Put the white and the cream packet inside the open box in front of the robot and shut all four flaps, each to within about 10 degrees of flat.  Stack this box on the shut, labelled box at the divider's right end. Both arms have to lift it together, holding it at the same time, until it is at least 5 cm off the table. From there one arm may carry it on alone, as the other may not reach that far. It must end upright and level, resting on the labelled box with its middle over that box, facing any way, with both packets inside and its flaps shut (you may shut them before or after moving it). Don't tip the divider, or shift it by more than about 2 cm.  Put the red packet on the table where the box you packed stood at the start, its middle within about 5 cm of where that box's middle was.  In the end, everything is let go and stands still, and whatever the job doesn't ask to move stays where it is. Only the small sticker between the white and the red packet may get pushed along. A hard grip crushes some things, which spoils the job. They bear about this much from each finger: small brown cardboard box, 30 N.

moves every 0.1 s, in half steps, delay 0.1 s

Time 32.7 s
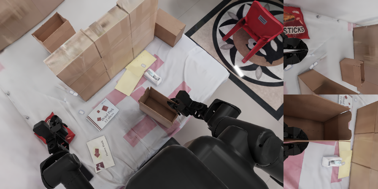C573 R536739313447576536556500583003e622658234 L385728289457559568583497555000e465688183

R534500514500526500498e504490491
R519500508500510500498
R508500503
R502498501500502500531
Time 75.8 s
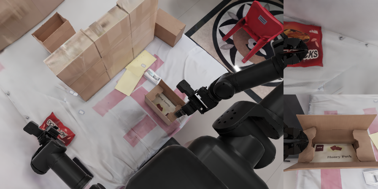C573 R545736294461591483567540562000e619610311 L365756277453580537562500578000e454680204

R502450518
R508424527513500502514
R512420532523502501507
R516446533538506501522
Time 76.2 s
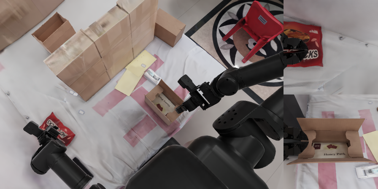C573 R545728298461591486567538564001e620604309 L365756277453580537562500578000e454680204

R522474532550508500517
R527492521552510501531
R530498520554512503522
R527506511539510500522
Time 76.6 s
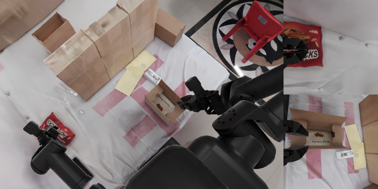C573 R549720309460587527570511570030e622597305 L365756277453580537562500578000e454680204

R522508500524506500512
R509504504512502501507
R508506496
R504504498
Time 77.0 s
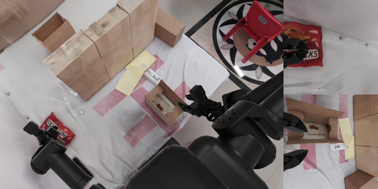C573 R552720310460582542573500569046e622604307 L365756277453580537562500578000e454680204

R503502499
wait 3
L497518493502500501540
L495538487502500501540
L500554483498500499540
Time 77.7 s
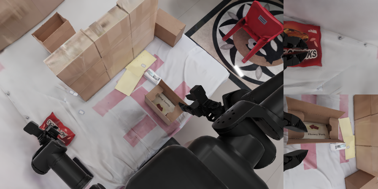C573 R552720310461582542573500569046e622604307 L365757278452579539562500578015e453680204

L501550488497500498523e473492489
L538528509497506498511e495506479
L578520514494512498500
L612518527493516496500
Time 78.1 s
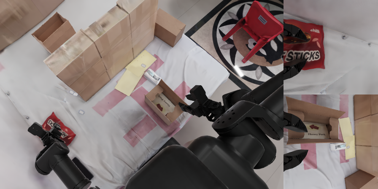C573 R552720310461582542573500569046e622604307 L368763278453579539564500577047e452680202

L620514533493518496500
L625514534494518494500e535520470
L625514529494518494500e525518466
L622514520492520497500
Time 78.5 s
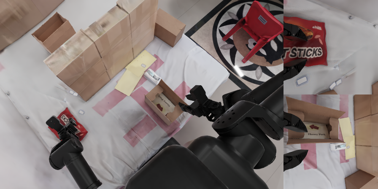C573 R552720310461582542573500569046e622604307 L389763286458581542572501570048e461685198

L625514519493520496500
L629514520494520494500
L629514517493520496500e521510476
L628512511493520496500e515508474
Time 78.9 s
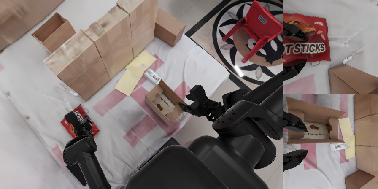C573 R552720310461582542573500569046e622604307 L409764290464582544579502561048e467687195

L623512508494520498500
L623510504495518497500
L629510503494520494500e520506482
L628510497493520496500e510504482
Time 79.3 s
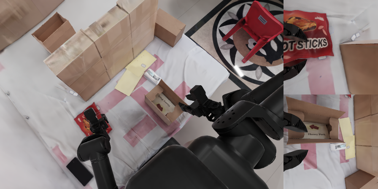C573 R552720310461582542573500569046e622604307 L435764294472584546587502550049e472689190

L623510494494520498500
L625510490493520496500
L627510487493520496500
L627510484493520496500e512502486
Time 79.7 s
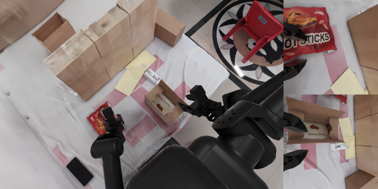C573 R552720310461582542573500569046e622604307 L455764294478586546592502540049e476690188

L629510481493520496500e506502487
L621510475494520498500
L623510472495520497500
L626510467493520496500
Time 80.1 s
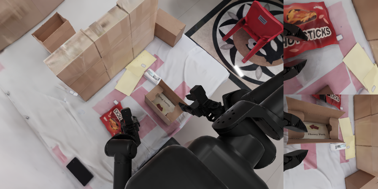C573 R552720310461582542573500569046e622604307 L482765291485587546596502527049e480690186

L624510463493520496500e516500494
L607498466493516496500e508500496
L585486471494514498500
L537440489502508501500
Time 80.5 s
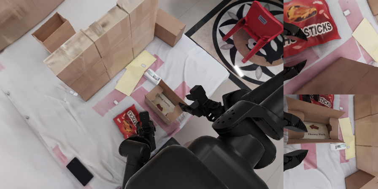C573 R552720310461582542573500569046e622604307 L502764287492589545599500517049e483690185

L507400504510504500500
L479386517516500501500e481500489
L474394514515500503500e473500494
L477422513512500503500
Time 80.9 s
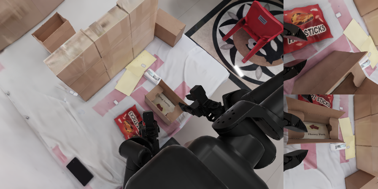C573 R552720310461582542573500569046e622604307 L506748286494587549599499513049e484691182

L482446512509500501500
L489476502
L493492500e483500500
Le483500500
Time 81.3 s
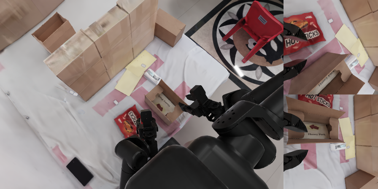C573 R552720310461582542573500569046e622604307 L503736288493584554599500513049e482691182

L494504501
L497504501
L498504499
hold
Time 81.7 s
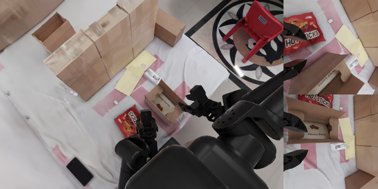C573 R552720310461582542573500569046e622604307 L503736288493584554599500513049e480691183

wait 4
L485524504
L471548507
L450580510
L443598512
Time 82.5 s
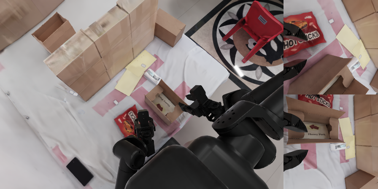C573 R552720310461582542573500569046e622604307 L500743289494584555599499513049e476690182

L454598507e451492505
L472586503e467494509
L491564499
L496550495
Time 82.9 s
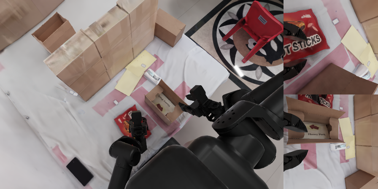C573 R552720310461582542573500569046e622604307 L492761291493584554599500513049e469689183

L525526471496486499500
L545514444491474499500
L550478447492480494500
L532444466496490495500e515502478
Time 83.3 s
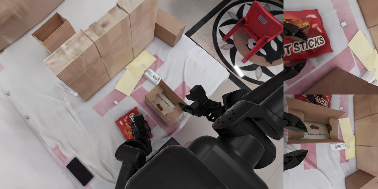C573 R552720310461582542573500569046e622604307 L496764285486585551597501524049e473690180

L495412504509496501500e484498484
L477402520518500505500
L478420521517500504500
L484444513512500503500
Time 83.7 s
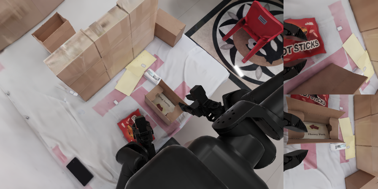C573 R552720310461582542573500569046e622604307 L496749284484582555596501526049e473690176

L491472506506500502500
L496490502
L497498501
L499498502
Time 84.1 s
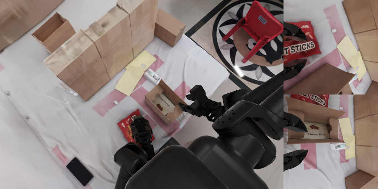C573 R552720310461582542573500569046e622604307 L494744285484580558596501526049e472690175

hold
L499496502
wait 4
L502498504501498496500e499500502
L511492512501494488500e502500508
L520482521499490480500e505502518
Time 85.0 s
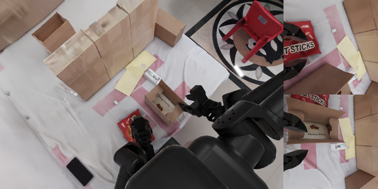C573 R552720310461582542573500569046e622604307 L495743286485580558596498527049e472690176

L529474529499484470500e509502526
L531464536499480463500e510502531
L536458539496478459500e511500537
L538452540494478455500e511500541
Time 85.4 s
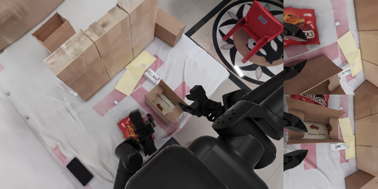C573 R552720310461582542573500569046e622604307 L502737291498583556589477538049e474690181

L540448537491480453500e511498541
L536446532490484454500e510498538
L533448527489486459500e510496536
L526454522490488464500e509496530
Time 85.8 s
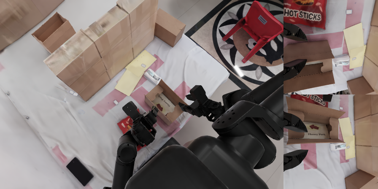C573 R552720310461582542573500569046e622604307 L511726298519584551572453551049e476690188

L520464516492492473500e507498522
L510480509496496485500e504498512
L504494505499498494500e501500506
hold
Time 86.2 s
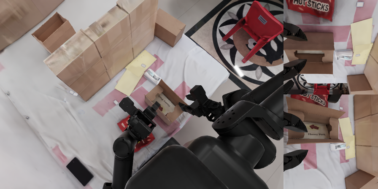C573 R552720310461582542573500569046e622604307 L514720301530582548561444557049e477689192

hold
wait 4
R491522510 L504522501
R481544521 L509542501
R468560536 L510564500498502499500e467496499
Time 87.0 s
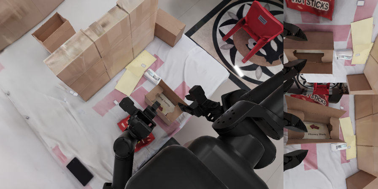C573 R551724311461582541573501568046e622607307 L515722302530582549560443556049e477689192

R462570542 L513572502e459494504
R462568542 L510566507
R467562538 L517552511
R473542523503502499494 L518540512e485494522
